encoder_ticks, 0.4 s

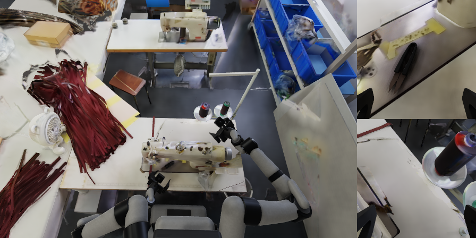R joints -29 72 -28 -123 43 28 -21, 522 -188 322, 60 51 -61, 76 -61 23, 89. L joints 18 71 -43 -127 17 -4 19, 300 112 74, 75 -46 -48, -57 -82 -11, 89. Camera 29 39 1270, 50 -1 -87, 1 -100 2
1716,2866,1725,648,2540,2371,1815,89,2249,2850,1564,601,2247,2001,2264,89

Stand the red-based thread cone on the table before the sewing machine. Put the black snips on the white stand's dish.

1680,2591,1755,811,2668,2544,2073,89,2303,2819,1605,592,2247,2013,2263,89
